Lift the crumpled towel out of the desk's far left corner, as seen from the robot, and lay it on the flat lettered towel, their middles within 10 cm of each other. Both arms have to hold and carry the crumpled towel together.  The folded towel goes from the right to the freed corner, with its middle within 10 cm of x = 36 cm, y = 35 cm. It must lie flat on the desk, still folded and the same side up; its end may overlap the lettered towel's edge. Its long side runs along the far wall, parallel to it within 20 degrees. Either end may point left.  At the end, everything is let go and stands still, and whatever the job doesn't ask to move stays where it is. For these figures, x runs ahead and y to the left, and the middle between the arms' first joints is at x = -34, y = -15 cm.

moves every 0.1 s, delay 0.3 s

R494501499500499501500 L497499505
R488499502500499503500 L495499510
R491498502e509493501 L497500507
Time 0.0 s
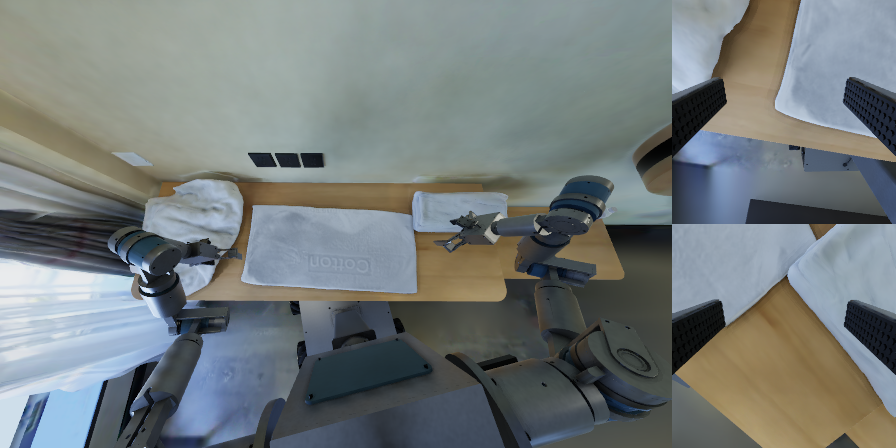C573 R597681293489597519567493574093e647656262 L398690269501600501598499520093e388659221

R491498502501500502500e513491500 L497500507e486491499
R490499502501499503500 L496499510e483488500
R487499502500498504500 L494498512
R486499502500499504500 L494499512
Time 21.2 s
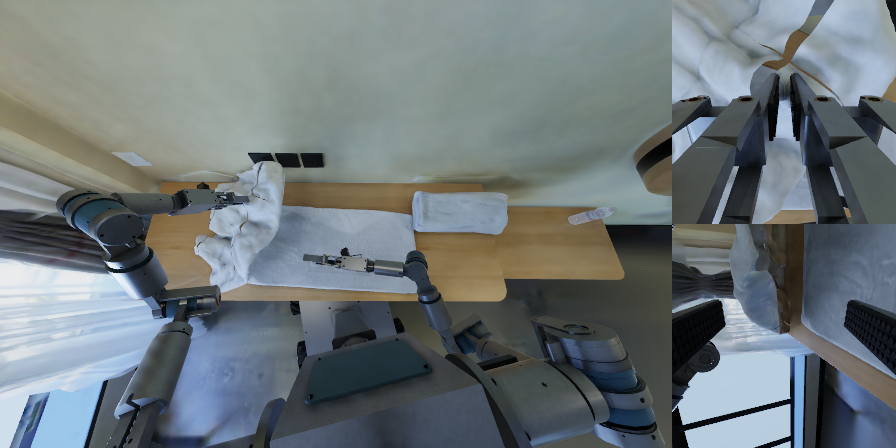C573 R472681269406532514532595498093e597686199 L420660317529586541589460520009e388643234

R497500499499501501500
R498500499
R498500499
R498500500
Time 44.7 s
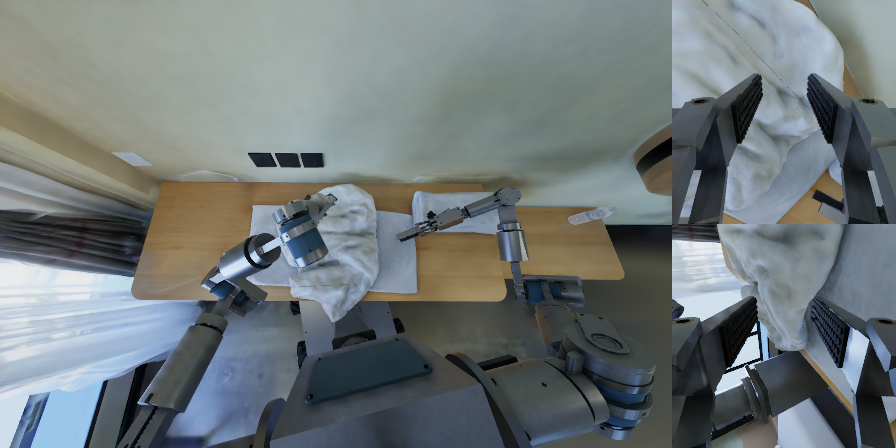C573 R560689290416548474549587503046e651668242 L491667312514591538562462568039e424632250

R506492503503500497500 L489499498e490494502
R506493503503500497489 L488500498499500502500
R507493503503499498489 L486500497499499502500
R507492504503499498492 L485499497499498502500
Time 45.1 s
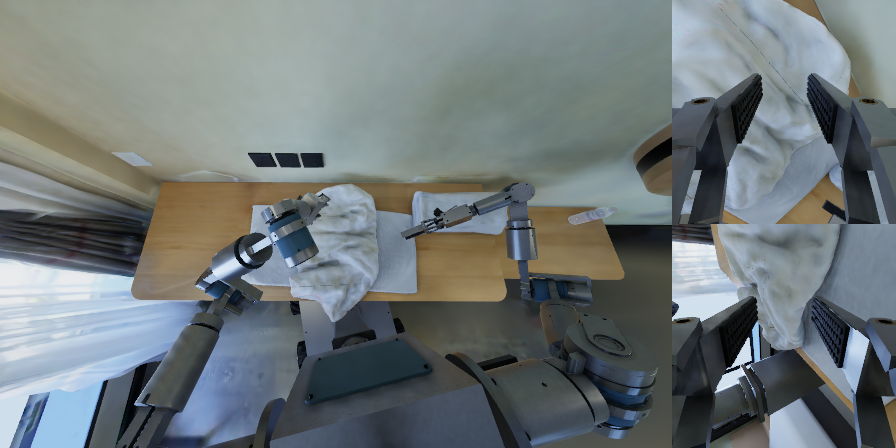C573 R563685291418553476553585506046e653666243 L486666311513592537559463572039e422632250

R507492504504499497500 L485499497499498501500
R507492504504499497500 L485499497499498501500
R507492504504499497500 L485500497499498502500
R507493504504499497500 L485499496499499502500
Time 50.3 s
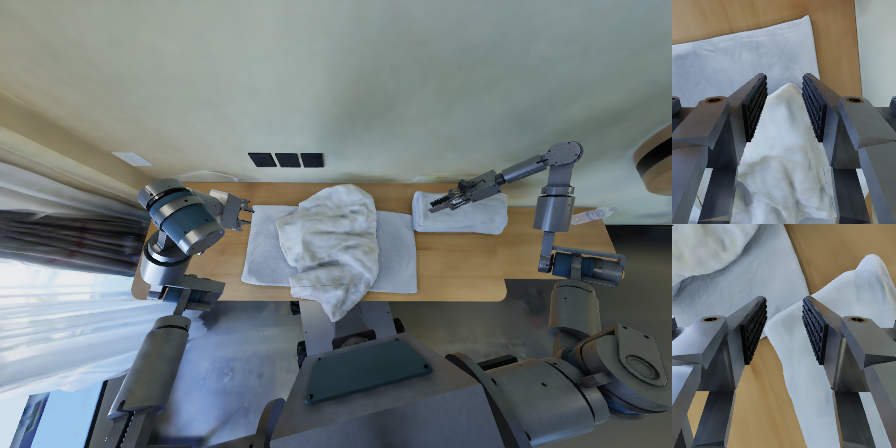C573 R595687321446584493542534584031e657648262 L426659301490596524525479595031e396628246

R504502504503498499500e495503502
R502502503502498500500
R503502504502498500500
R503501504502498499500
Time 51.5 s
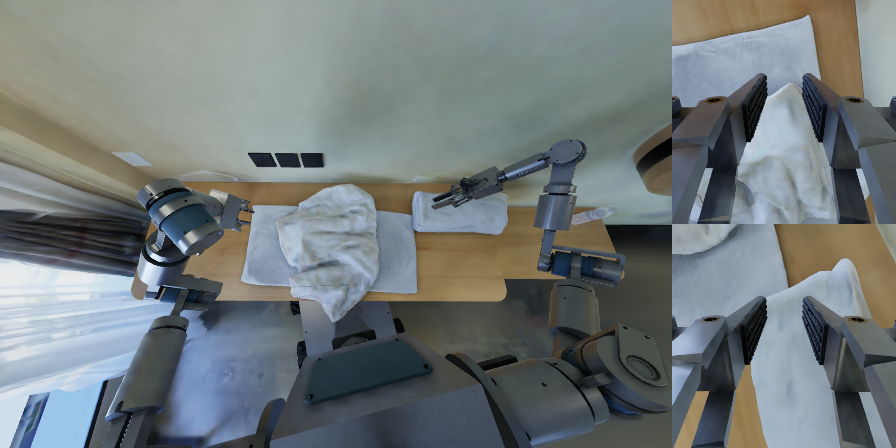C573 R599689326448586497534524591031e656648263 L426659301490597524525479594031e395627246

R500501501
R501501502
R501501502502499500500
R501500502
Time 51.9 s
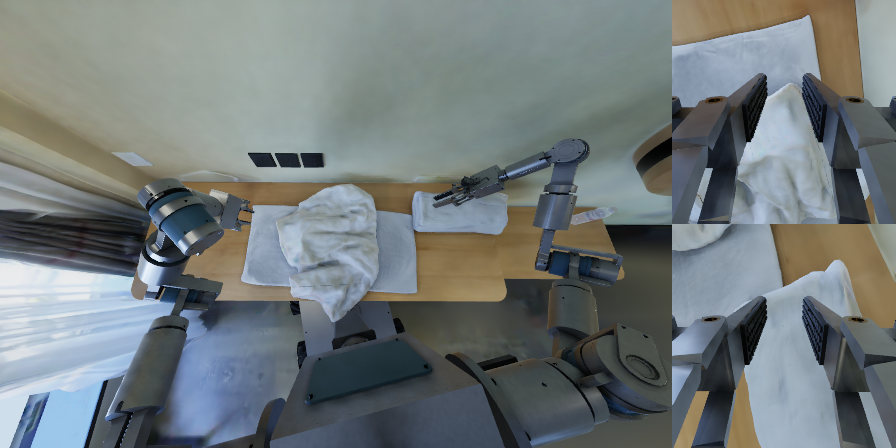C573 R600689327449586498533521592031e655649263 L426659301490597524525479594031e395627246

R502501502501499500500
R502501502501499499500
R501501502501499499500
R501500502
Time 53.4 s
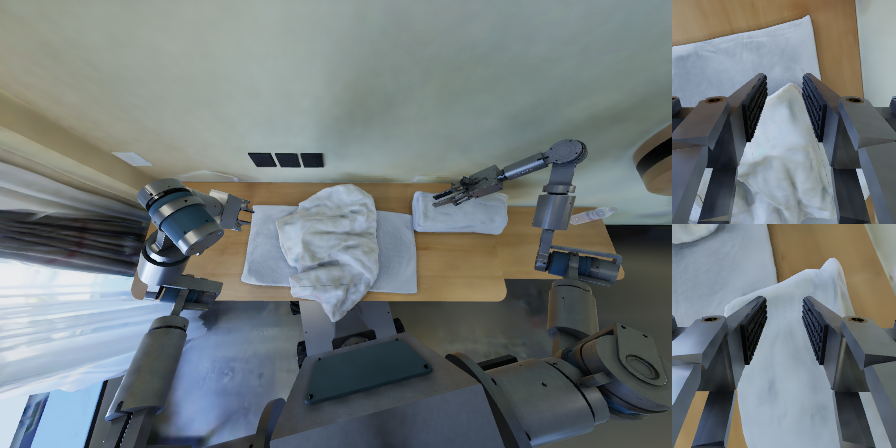C573 R601691329450587499531519593031e655649263 L426659301490597524525479594031e395627246

R499502500
R500502500
R500503501
R499503501
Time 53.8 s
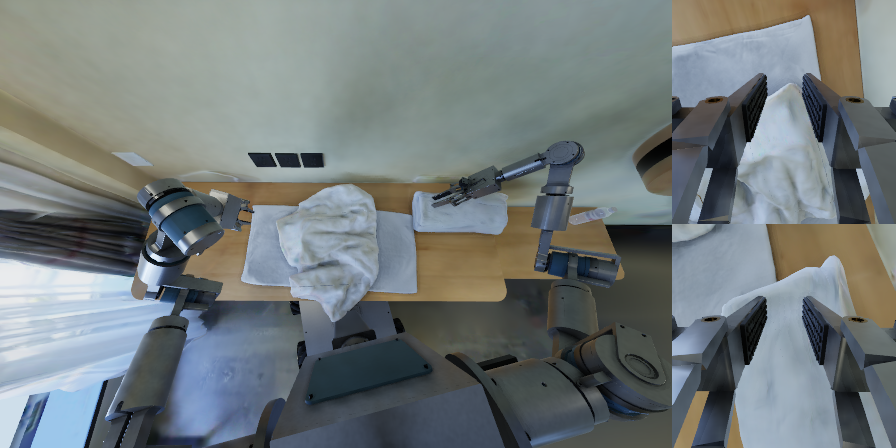C573 R601692329450587499531519593031e655649262 L426659301490597524525479594031e395627246

R499502500
R499502500e495505499
R499503500e495505499
R499503500
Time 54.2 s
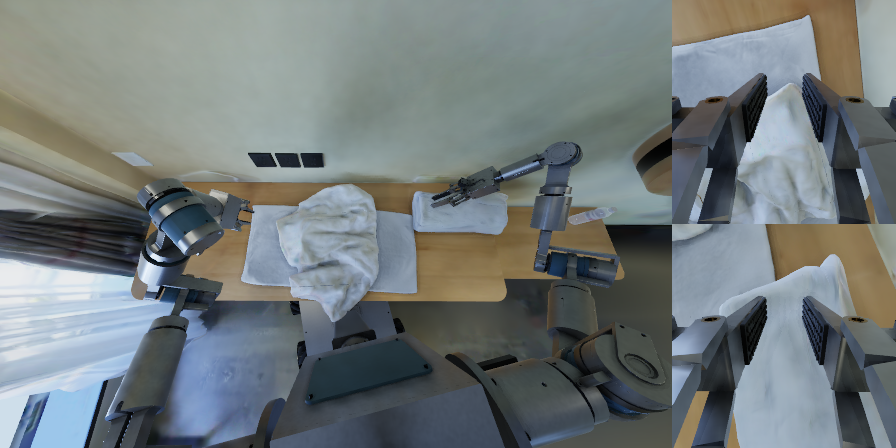C573 R601693329450587499531519593031e655650262 L426659301490597524525479594031e395627246

R500502500
R499502500
R499503500
R499502500
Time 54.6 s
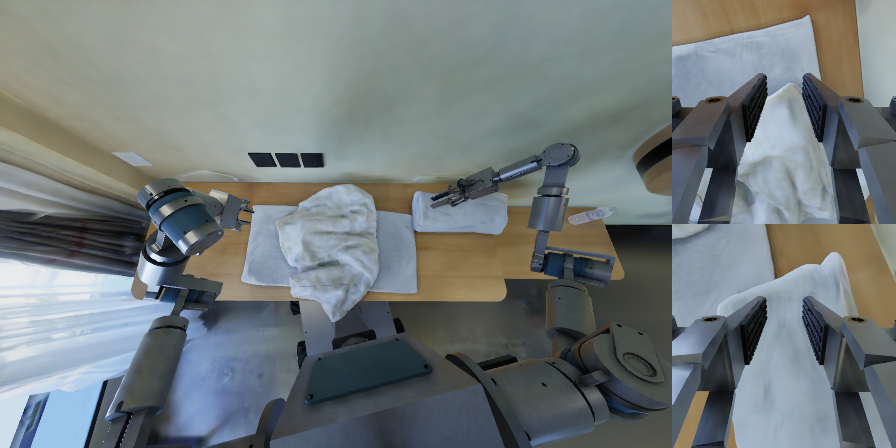C573 R600694329450587499531519593031e654651262 L426659301490597524525479594031e395627246

hold
hold
hold
hold
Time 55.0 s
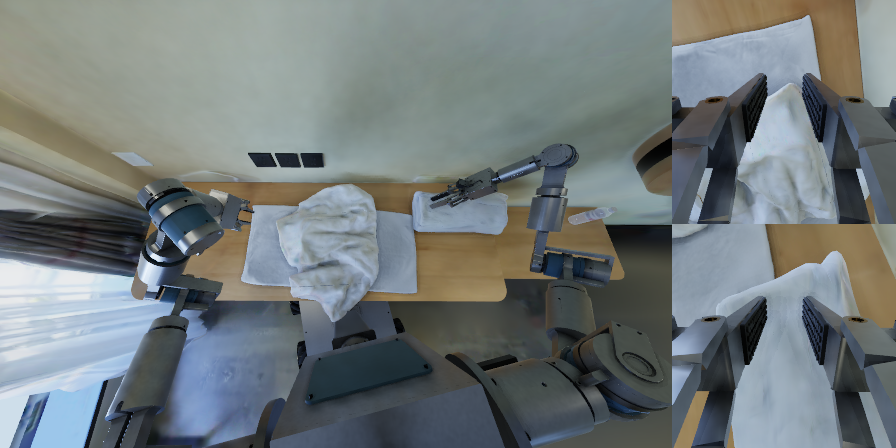C573 R600695329450587499531519593031e653651262 L426659301490597524525479594031e395627246

R500501501
R500502500
R500503500
R500503500
R500502500
R500502500
R500503500
R500502500
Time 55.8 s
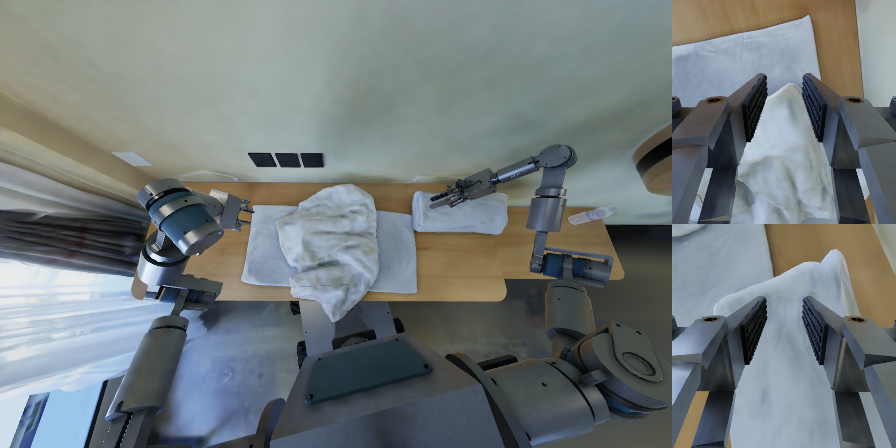C573 R600696329450587499531519593031e653651262 L426659301490597524525479594031e395627246

R500502500
R500503500
R500503500
R500502500
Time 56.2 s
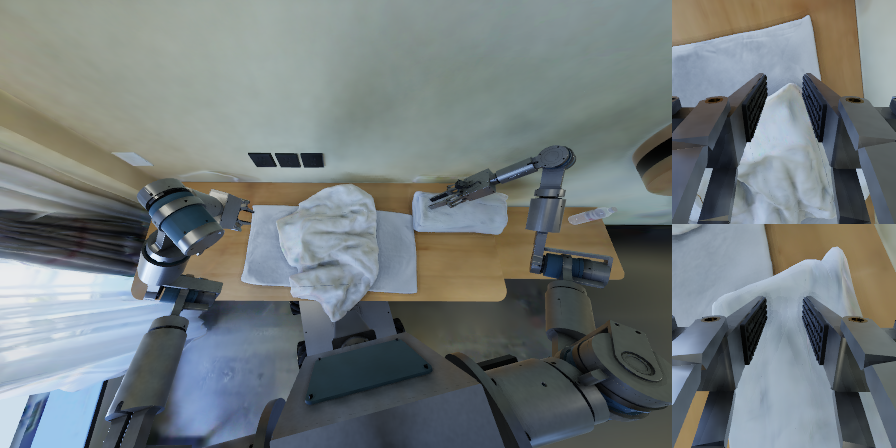C573 R600697329450587499531519593031e653652261 L426659301490597524525479594031e395627246

R500502500
R500503501
R500503500
R500502500
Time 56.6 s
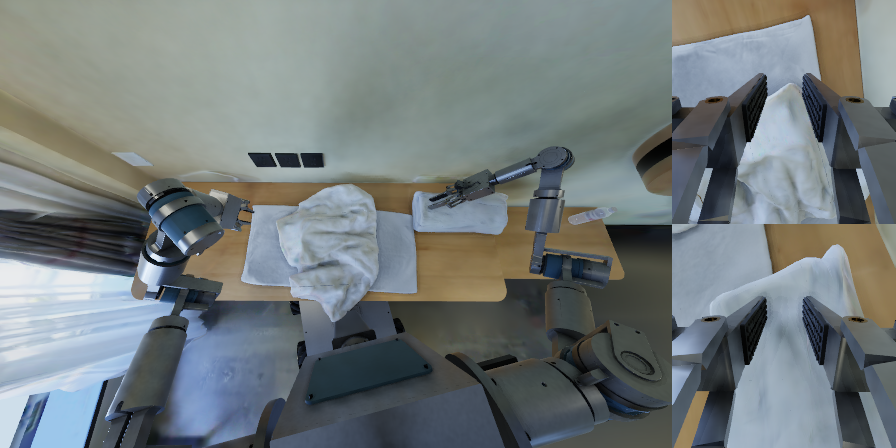C573 R600698329450587499531519593031e653652261 L426659301490597524525479594031e395627246

R500502500
R500503500
R500503500
R500500500
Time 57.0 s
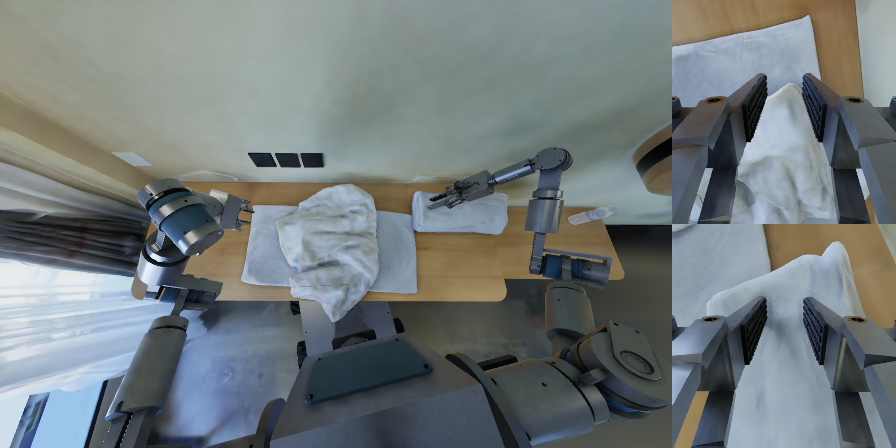C573 R600699329450587499531519593031e653652261 L426659301490597524525479594031e395627246

R500500500
hold
hold
R500500500500500500470
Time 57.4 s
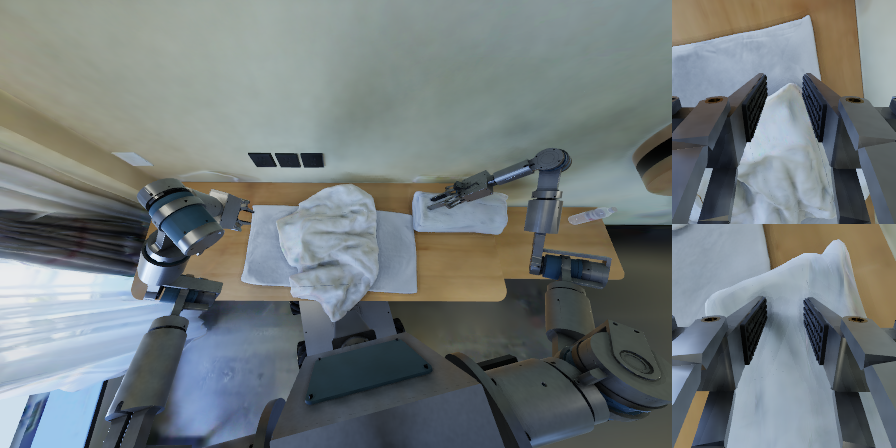C573 R600699329450586499531519593031e653653261 L426659301490597524525479594031e395627246

R500500500500500500470
R500500500500500500482
R500500500500500500487
R500501500500500500487
R500500500500500500487
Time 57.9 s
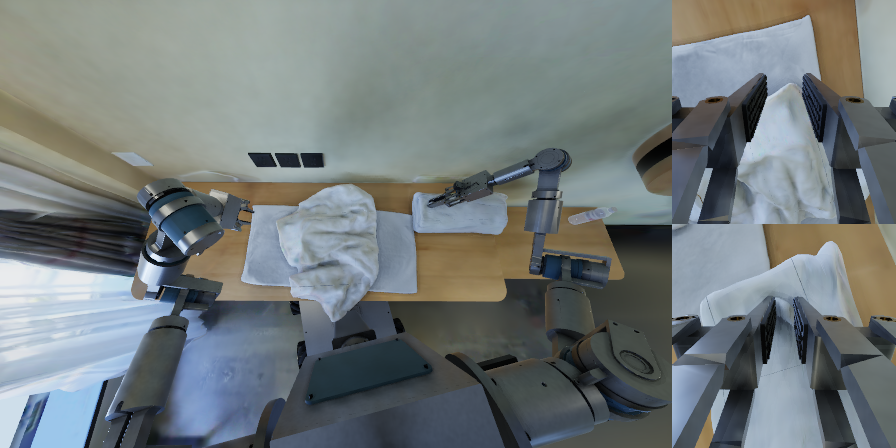C573 R600699330450586500531518594014e653653261 L426659301490597524525479594031e395627246

hold
hold
hold
R500501500
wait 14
R498494500
R497488500500500502490
R494476500500500503490
R491467500500500504490
R485457499500500506490
R482452498500500507490
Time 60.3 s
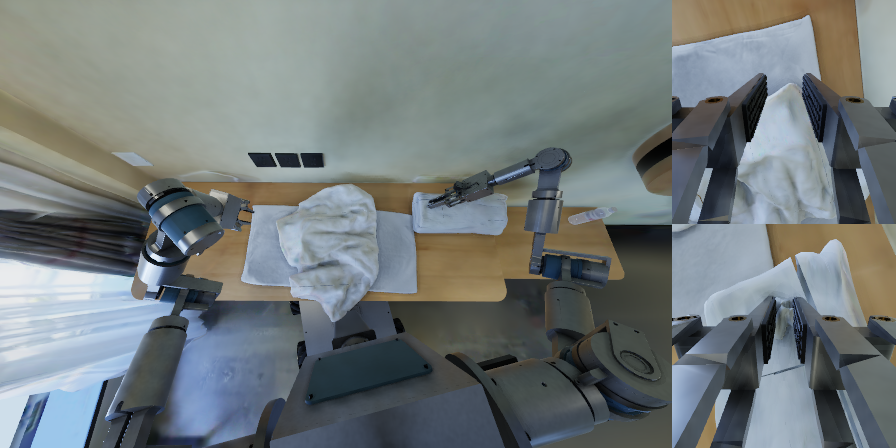C573 R600699329450586499531519593013e653653261 L426659301490597524525479594031e395627246

R477452495501500508490
R473454492500499509490
R468458488500498509490
R464461487501499509490
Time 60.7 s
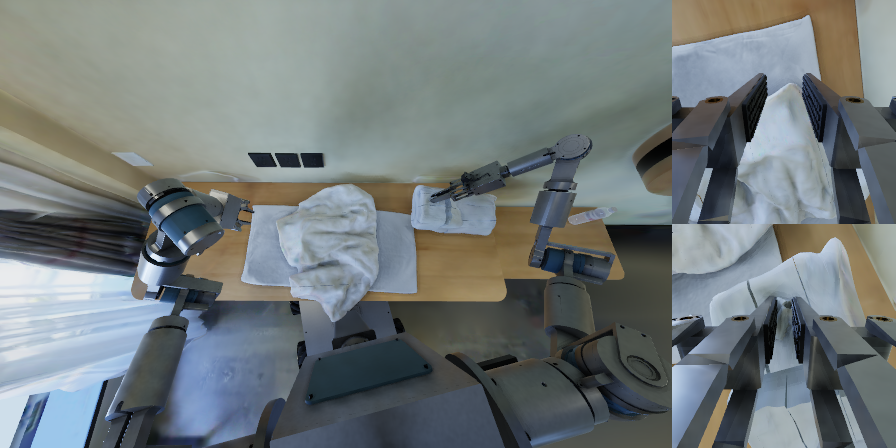C573 R593680328442581498530523592011e651649266 L426659301490597524525479594031e395627246

R460466485501499508490e478507507
R458470485501498507490e474508508
R469481490501498505490
R482491494
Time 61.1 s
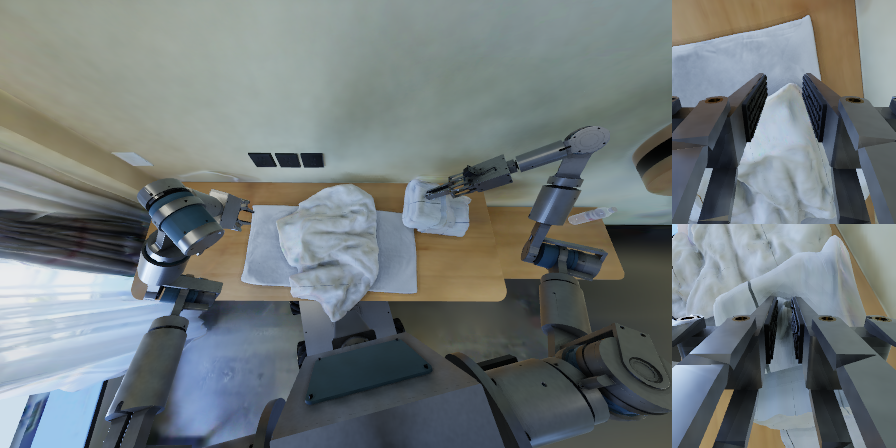C573 R579663323432573498526527593011e646648269 L426659301490597524525479594031e395627246

R487494496
R487494496500500501490
R487493496
R487493496500499502490
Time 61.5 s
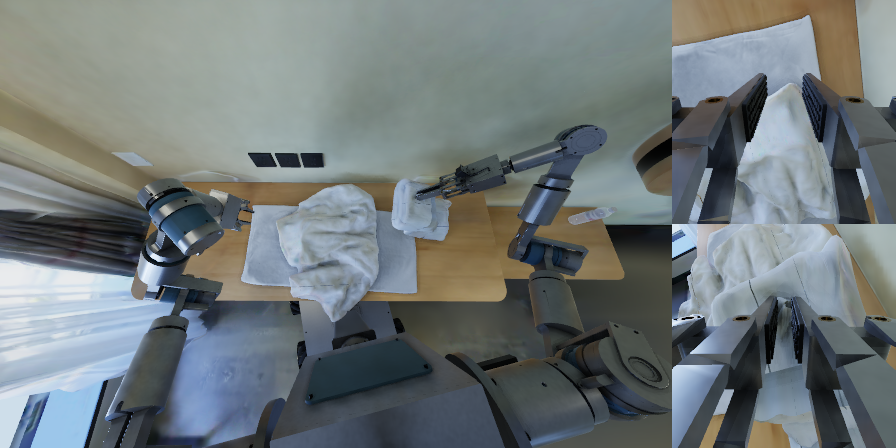C573 R568656319428570497524528593011e639650271 L426659301490597524525479594031e395627246

R487494496
R490495497
R490495497
R488494496
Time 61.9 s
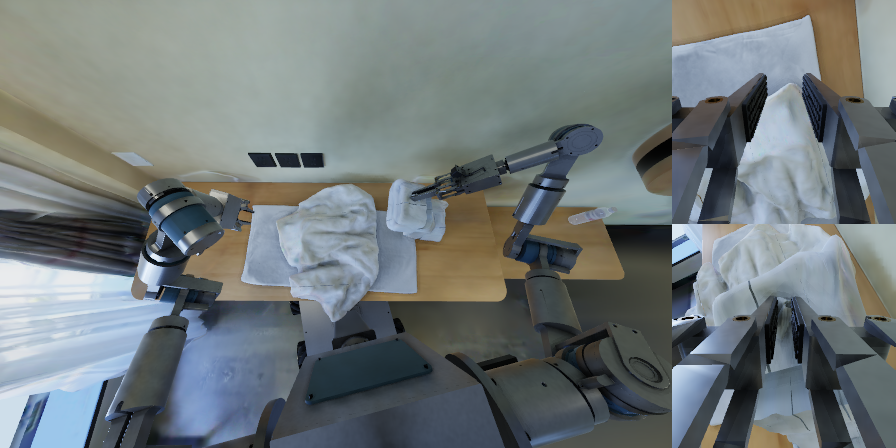C573 R563654317427569496523529593011e636651273 L426659301490597524525479594031e395627246

R486494496501499501490e486503503
R486494496e486503502
R486495496
R487495496501500501490
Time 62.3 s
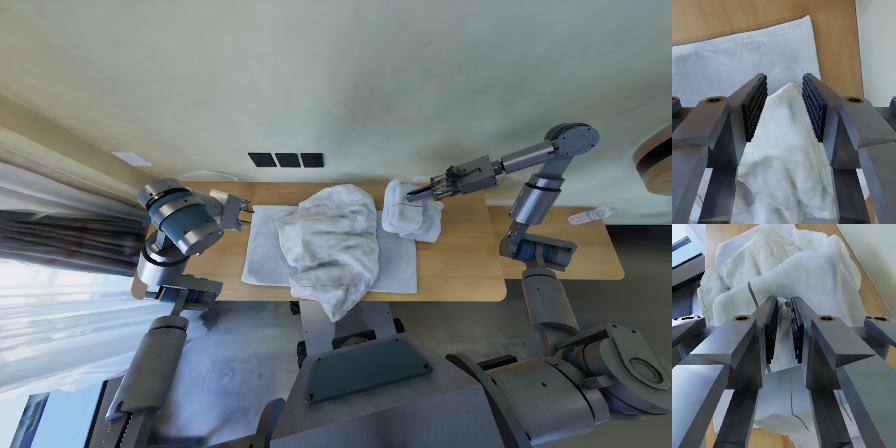C573 R558652316427568496523529593010e633651274 L426659301490597524525479594031e395627246

R487494496
R489495496
R489495497500499501490
R487495497
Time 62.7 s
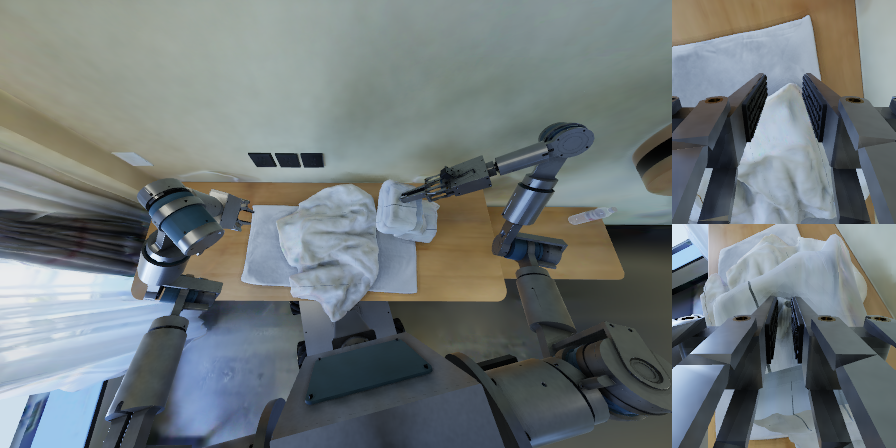C573 R553650314426568497522529593010e629652275 L426659301490597524525479594031e395627246

R486495496
R487495496
R487495496501500501490e486502501
R486495496e485503501
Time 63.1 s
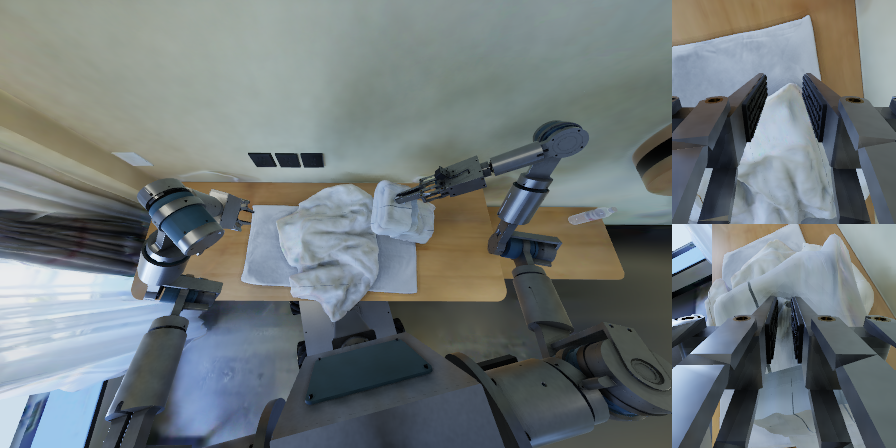C573 R548649313426567496522529593010e626652276 L426659301490597524525479594031e395627246

R486495496500499501490
R489496497
R489497497
R487498497
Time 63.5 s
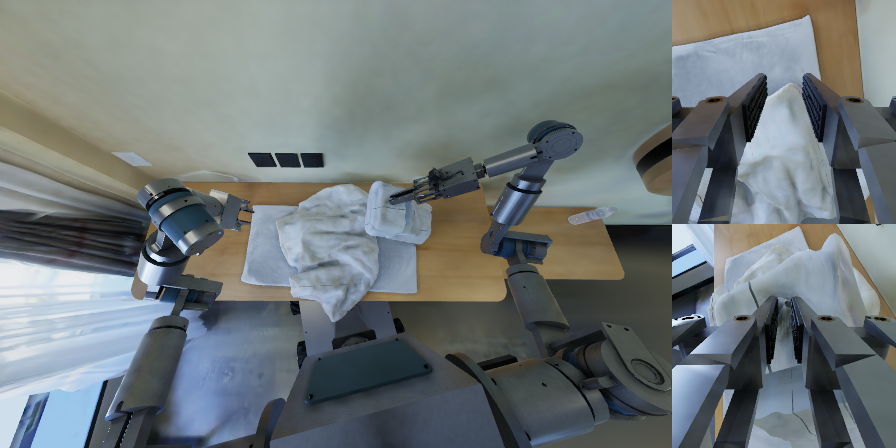C573 R542647311426567496522529593010e621652276 L426659301490597524525479594031e395627246

R486498497
R486498497
R486497497
R486498497e485501500
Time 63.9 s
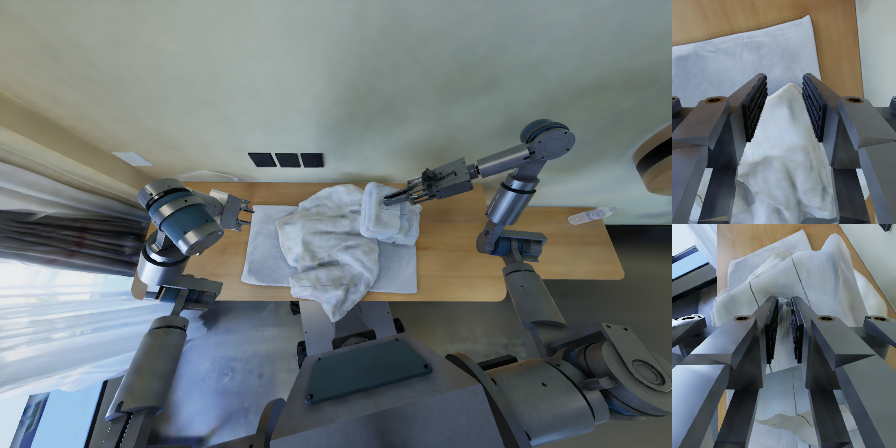C573 R537646310425566496521530593010e617652277 L426659301490597524525479594031e395627246

R485498497e484502500
R500500500
R500500500
R497500500
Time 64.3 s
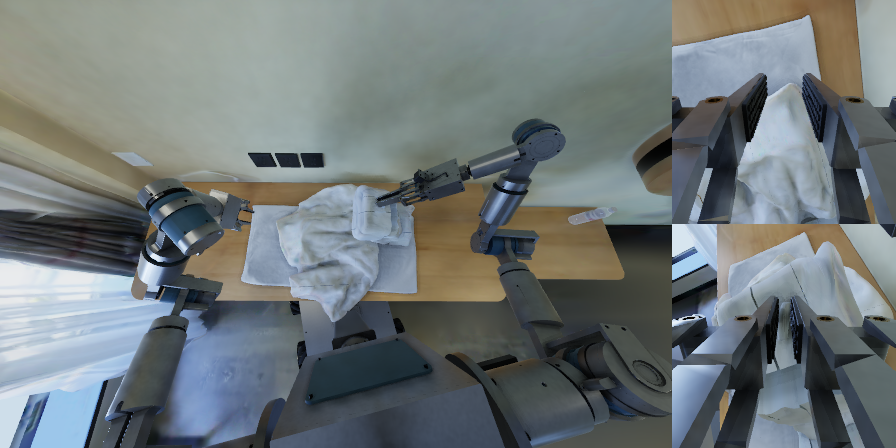C573 R532646309426567496522530593010e613652277 L426659301490597524525479594031e395627246

R497499499
hold
hold
hold
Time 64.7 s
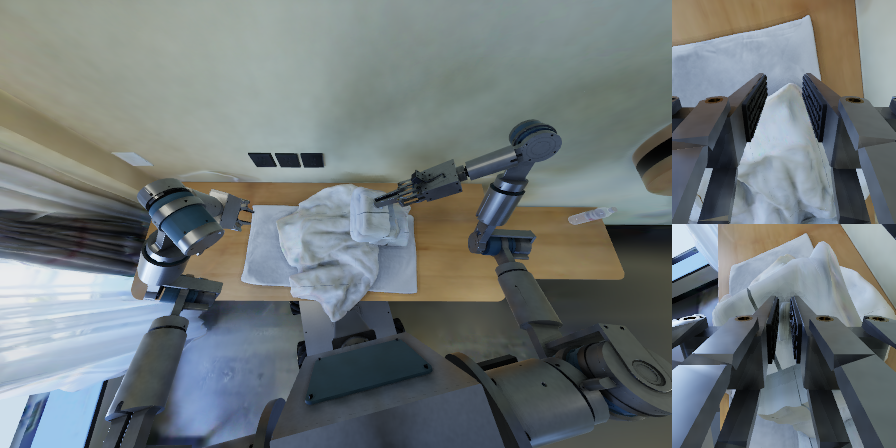C573 R531646308425566496521530593009e612652277 L426659301490597524525479594031e395627246

hold
R494500500
R489502499500500499492
R492502498
R491501498
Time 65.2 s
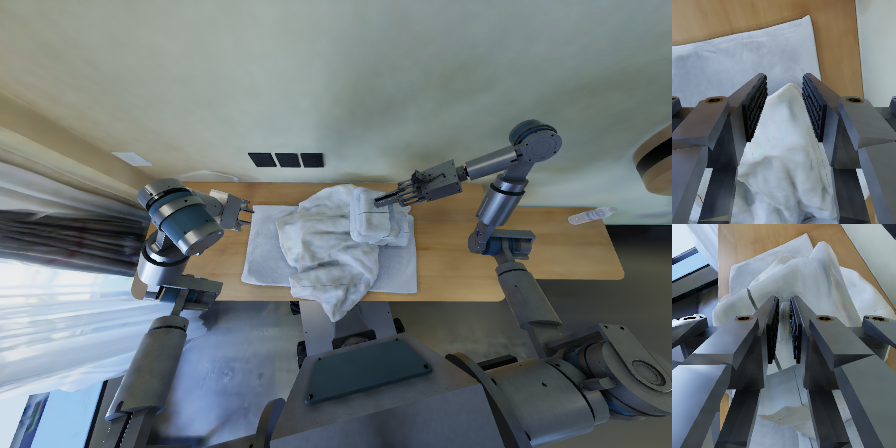C573 R530646308425566496521529593009e611652277 L426659301490597524525479594031e395627246

R488501498
R486502498
R486502498500500499492e484500500
R486502498e483499500
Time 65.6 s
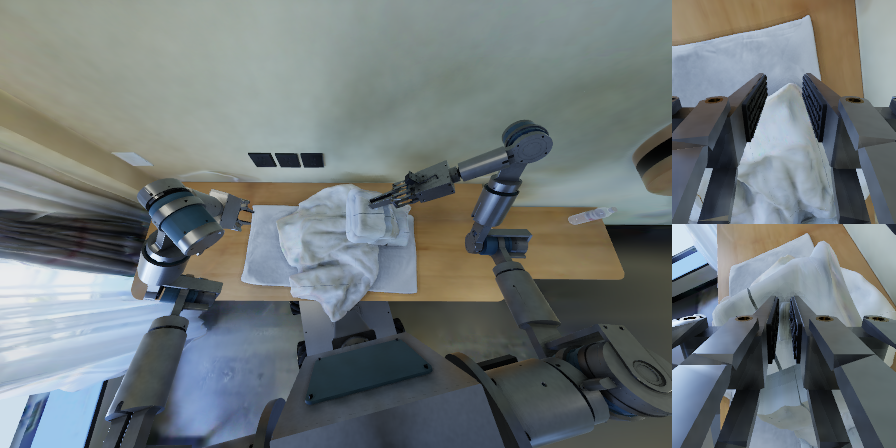C573 R527647308426567496521529593009e609653277 L426659301490597524525479594031e395627246

R489501498
R489501498
R487502498500500499492
R486502498
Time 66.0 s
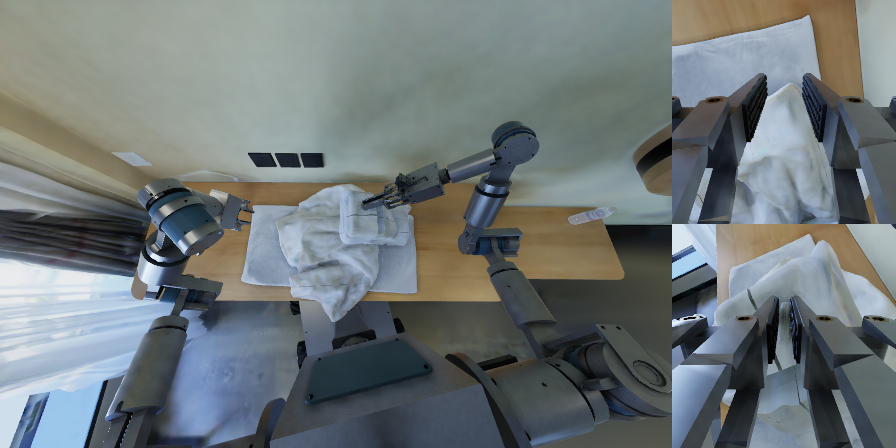C573 R521647307427568496522529593009e604653277 L426659301490597524525479594031e395627246

R486501498
R486502498501500499492
R486502498e484499498
R486502498e483500497
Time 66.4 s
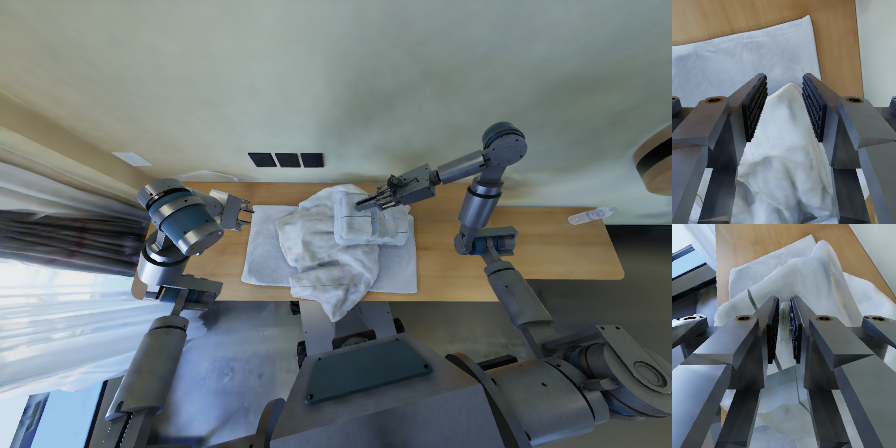C573 R515648306427568496522529593009e600653277 L426659301490597524525479594031e395627246

R487501497
R488502498500499499492
R487502498
R486502498
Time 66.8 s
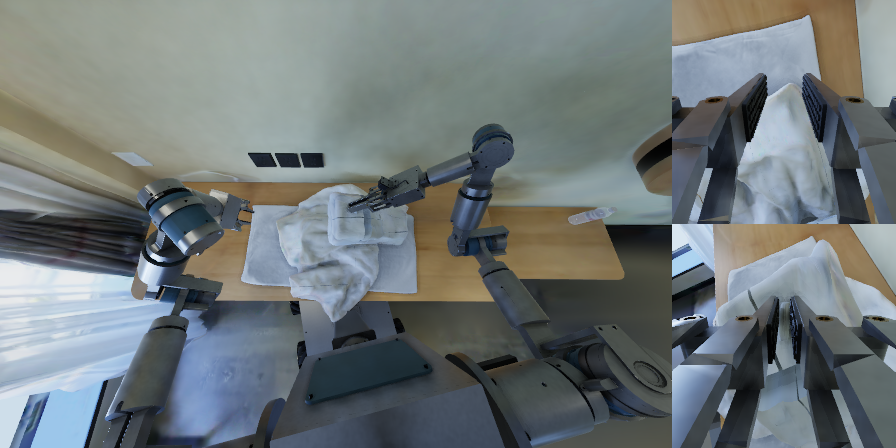C573 R510649305428569497523528593009e595653276 L426659301490597524525479594031e395627246

R486502497
R486502497500500499492e484499496
R486502498e482498496
R485501497
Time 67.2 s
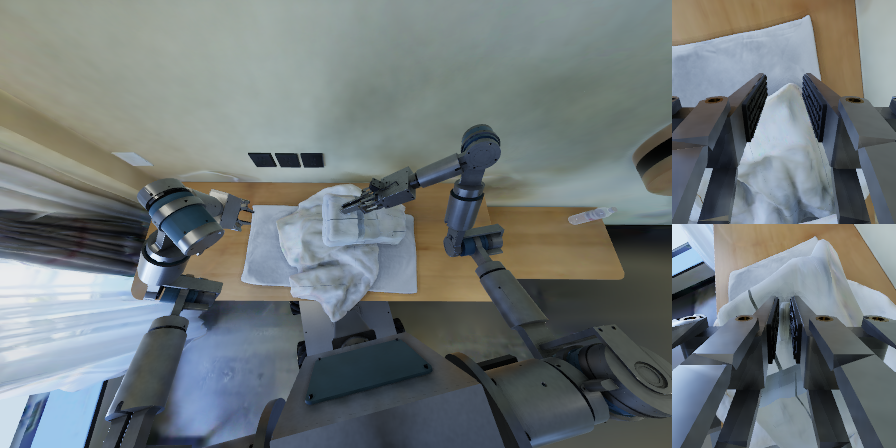C573 R504650304429570496522528593009e591652275 L426659301490597524525479594031e395627246

R487501498
R488502498500500499492
R487503498
R486504498501500499492
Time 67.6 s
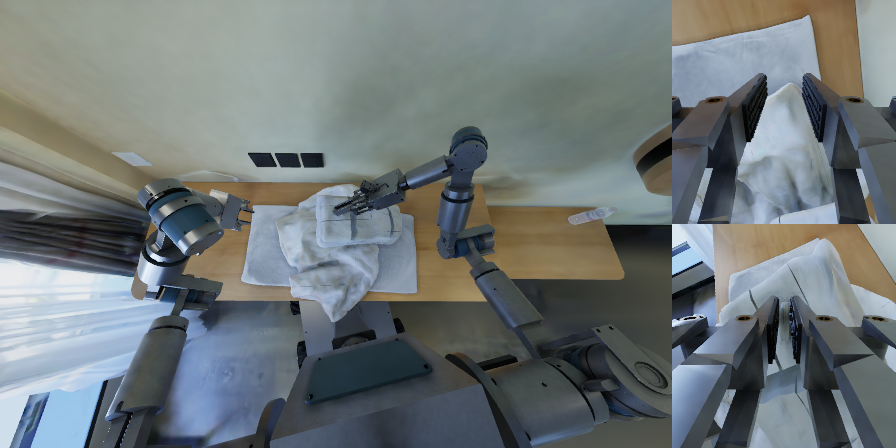C573 R499651304429571496523528593009e586652274 L426659301490597524525479594031e395627246

R486504498e485499495
R486503498500500499492e484498495
R486503497
R486504497500499499492
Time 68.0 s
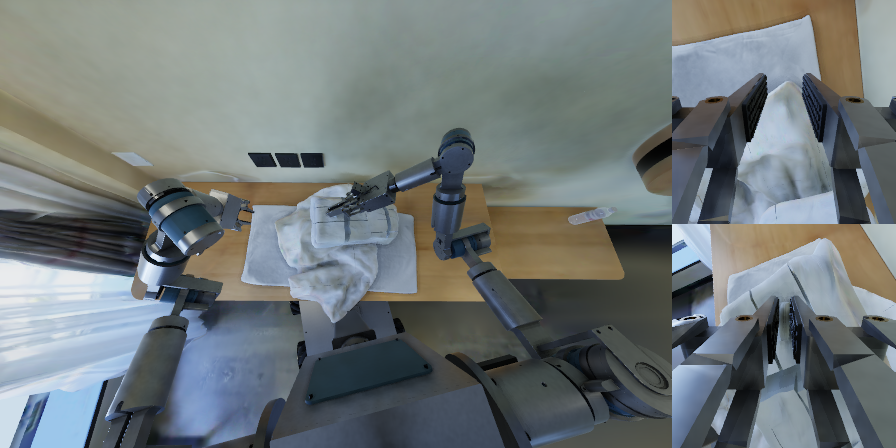C573 R493652303430572497523527593009e583652273 L426659301490597524525479594031e395627246

R487505498500499498492
R487506498
R488507498501500499492
R488507498501500498492
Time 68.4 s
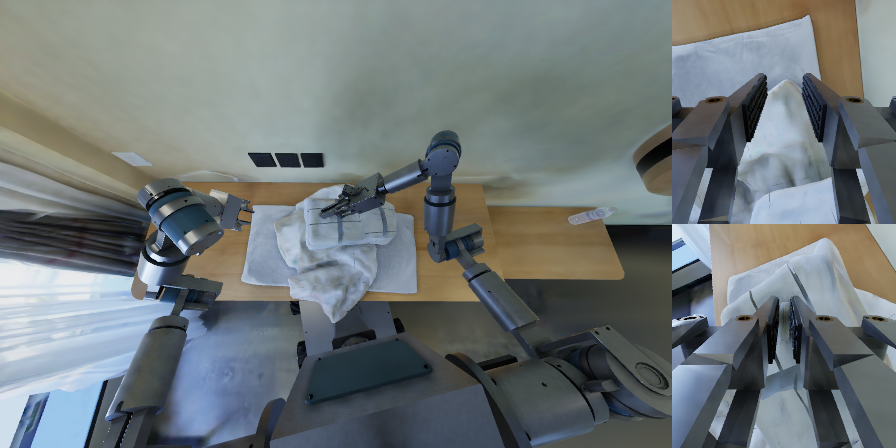C573 R487654302432573496523527593009e578651272 L426659301490597524525479594031e395627246

R488507498
R488507498500500499492
R492505499
R493506499500500499492
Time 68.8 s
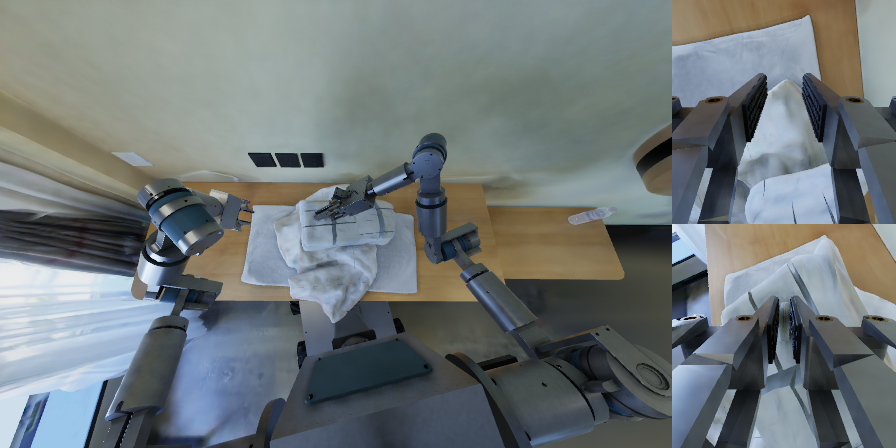C573 R483657301433574496524526594009e576651271 L426659301490597524525479594031e395627246

R491508499500500498492
R490510499
R490510499500500498492
R490510498
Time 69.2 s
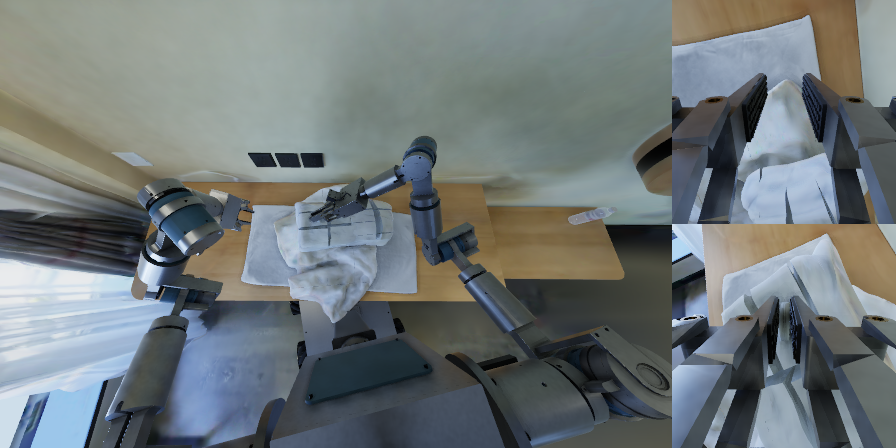C573 R479660301434575496524526594009e573651270 L426659301490597524525479594031e395627246

R491508498500500498492
R491509499
R490509499501500498492
R490510499
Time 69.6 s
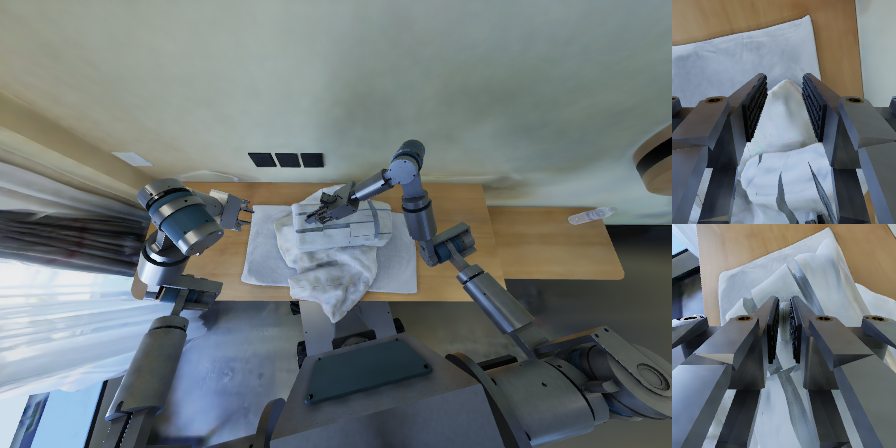C573 R475664300436577496525525593009e571650269 L426659301490597524525479594031e395627246

R491509499500499498492
R492508499
R492507499501500498492
R494507499
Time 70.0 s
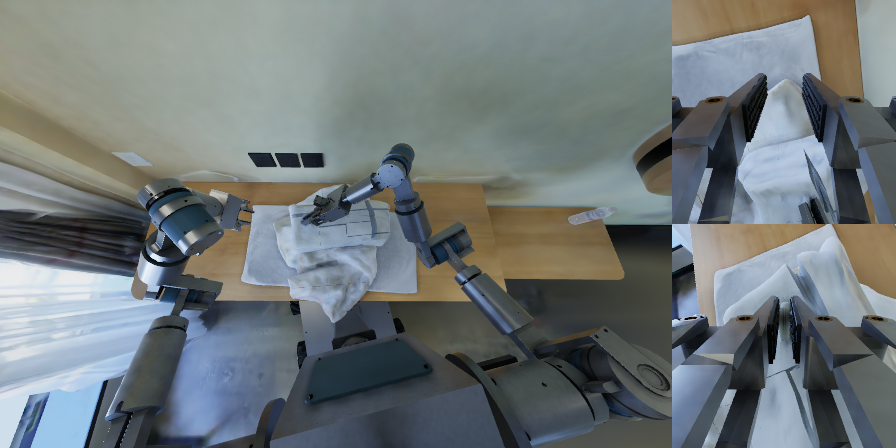C573 R471667300438579497526524593009e569650268 L426659301490597524525479594031e395627246

R494506499
R495505499500499499492
R495505499
R496505500
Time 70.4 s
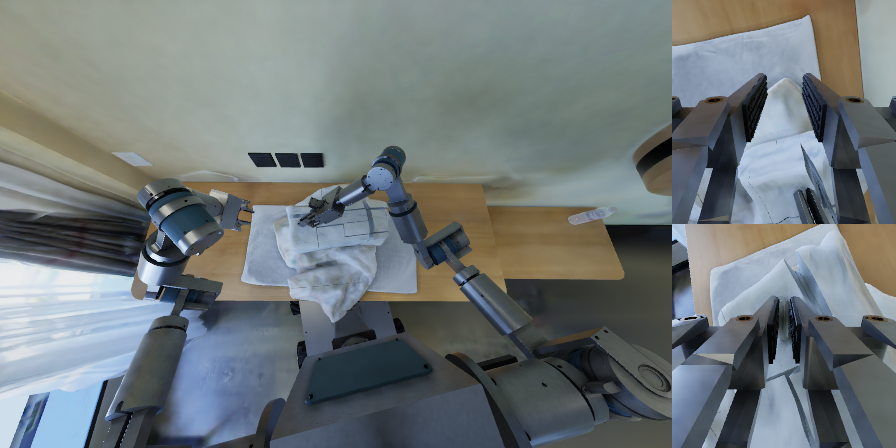C573 R468670299440580497527523594008e567649267 L426659301490597524525479594031e395627246

R496504500500500499492
R497504500
R497504499
R497504500
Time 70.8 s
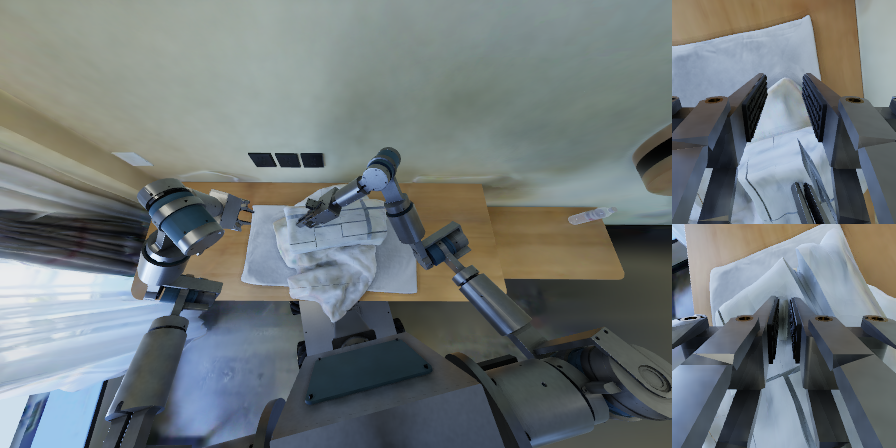C573 R465672299440580496526524594009e566649267 L426659301490597524525479594031e395627246

R497503500501500499492
R498503500
R499503499
R499502500
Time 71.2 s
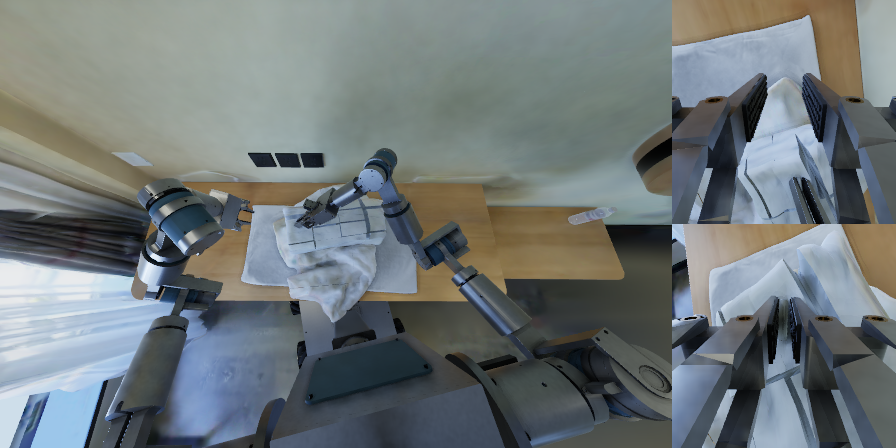C573 R464673299441581497527523594008e565649266 L426659301490597524525479594031e395627246

hold
R499502500
R499503500500499499492
R499502500
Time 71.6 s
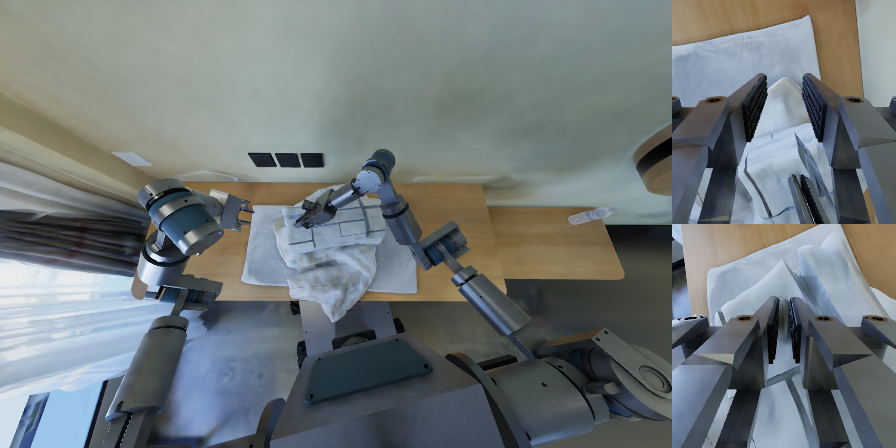C573 R463673299441581497527523594008e565648266 L426659301490597524525479594031e395627246

R499502500
R498502500
R498503500
R499503500
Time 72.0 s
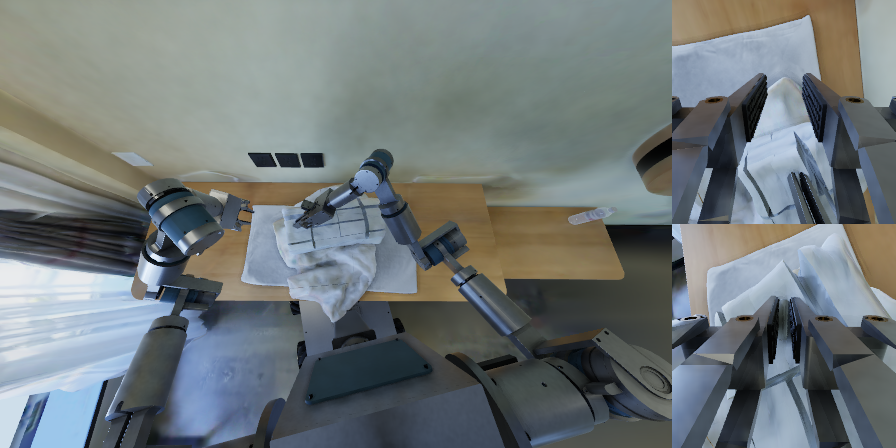C573 R463674299442581497527523594008e564648266 L426659301490597524525479594031e395627246

R499502500501500499492
R499502500
R499502500
hold
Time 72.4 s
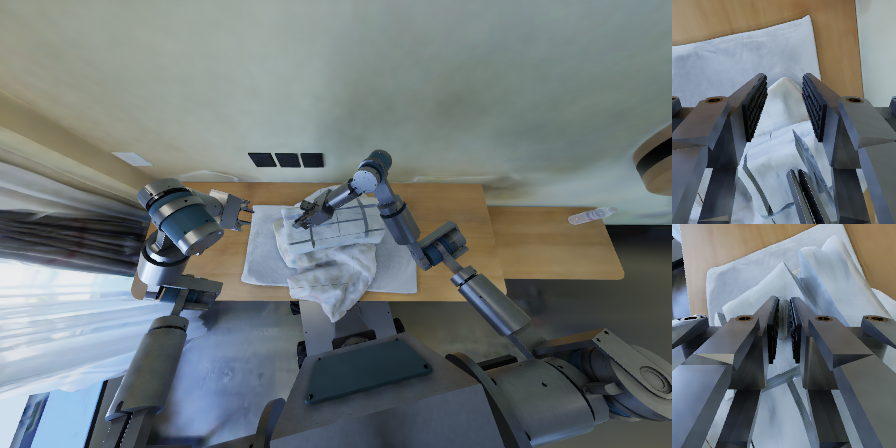C573 R462674299442581497527523594008e564648266 L426659301490597524525479594031e395627246

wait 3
R501501500500499499507
hold
R500499500500500500514
R501498500500500500509
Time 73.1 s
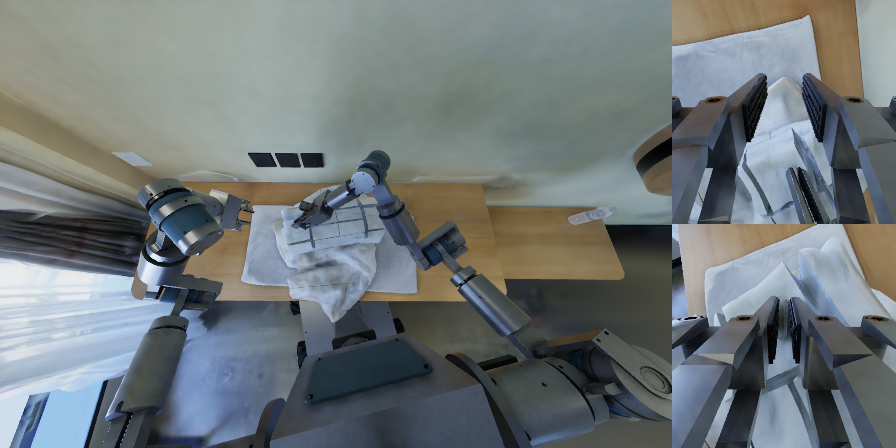C573 R461675299442582497527522594008e564648266 L426659301490597524525479594031e395627246

R504494500500500500518
R507490500500500500512
R508488501500500500508
R509488501500500500505 L503500499499499500500
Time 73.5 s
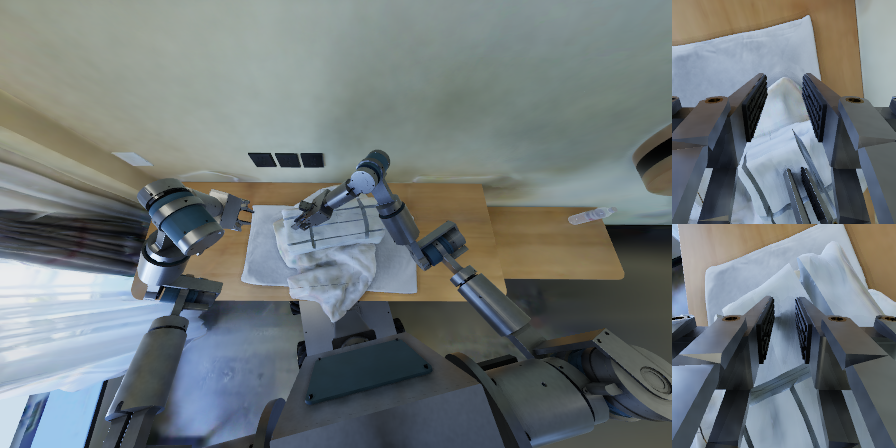C573 R461675299442582497526522594017e563647266 L426659301490597524525479594031e395627246

R509488501500500500505 L506500499
R509489501 L507500500
R509488501 L506500500499500501500
R509488500 L506500499
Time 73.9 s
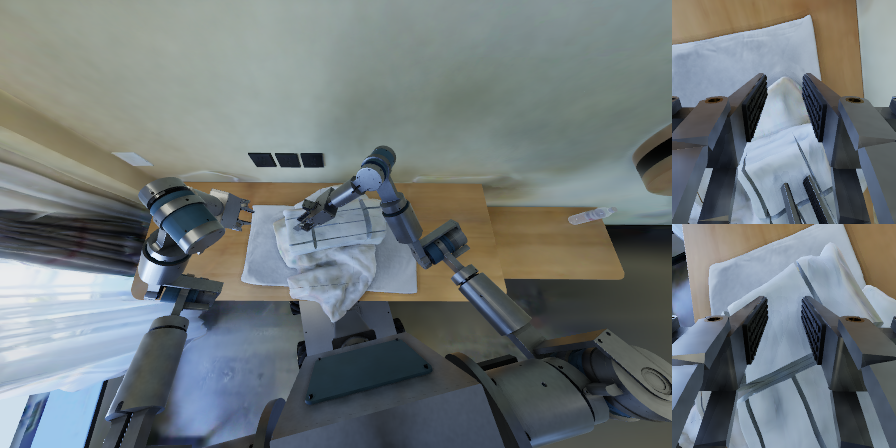C573 R464671298443582497526522594029e564647267 L426659301489597524524480595031e395627246

R509489501 L507499499499500500500
R506493501 L504499500
R507494501 L507500500499499500500
R510493500 L511500499498499501500
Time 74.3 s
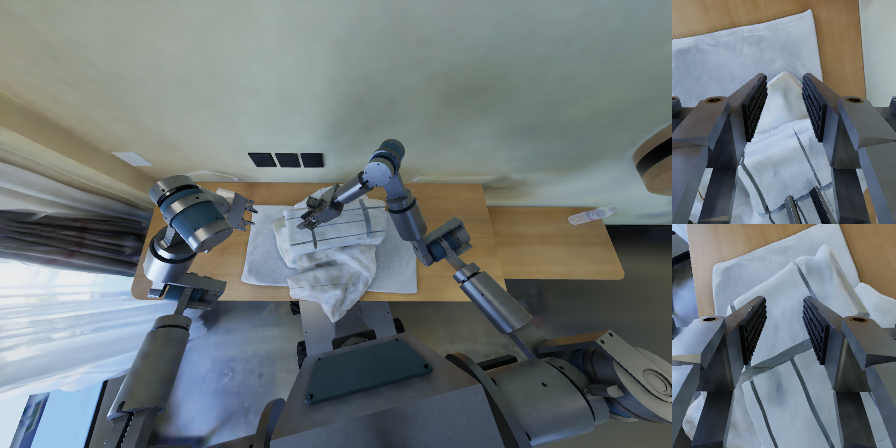C573 R469666298443582497526522594031e565645269 L429659301489597522525481595031e398626247

R512492501 L513499499
R512492501 L513499499498500500500
R513492501499500499500 L513500499497499500500
R513492500 L513499499
